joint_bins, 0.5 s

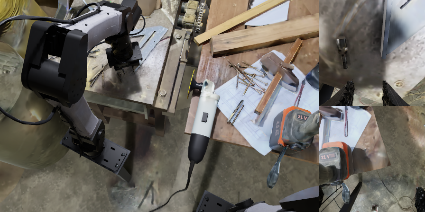R joints -41 90 110 -90 -17 -37, 273 -394 302, 44 2 -90, -1 -100 -2, 94. L joints 8 94 60 -57 2 -35, 268 259 51, -2 -5 -100, 67 -74 2, 32. Camera -70 -31 801, 33 17 -93, 46 -89 0

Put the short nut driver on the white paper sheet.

128 128 128 128 128 128 255 141 131 125 134 127 133 88
